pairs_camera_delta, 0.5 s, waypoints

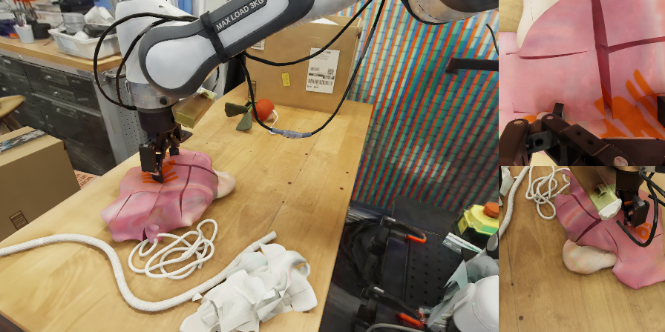R -188 13 647, -2 83 55, -18 54 -82, 84. Camera 447, 4 -82 -57

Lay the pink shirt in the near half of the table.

position x=-2 y=+19 z=+13 rotation rx=+1.1 ry=+0.3 rz=+1.4 grip=-51
